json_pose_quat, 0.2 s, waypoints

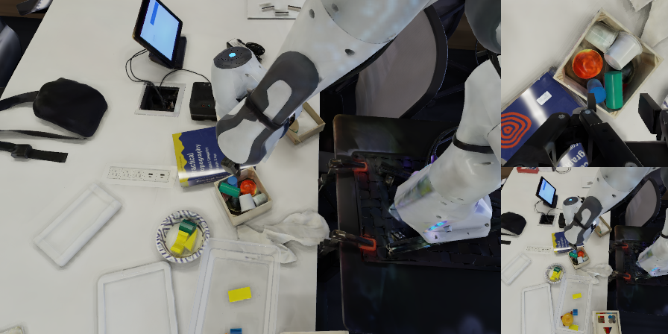R 458 -80 188, -4 9 -99, 39 92 7, 47. Camera 416 327 933, 2 -48 -88, -100 -7 2
{"arm": {"position": [0.458, -0.080, 0.188], "rotation": [0.029, -0.200, -0.979, -0.041], "gripper": 0.047}}

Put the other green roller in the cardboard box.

{"arm": {"position": [0.469, -0.069, 0.162], "rotation": [0.028, -0.233, -0.971, -0.036]}}
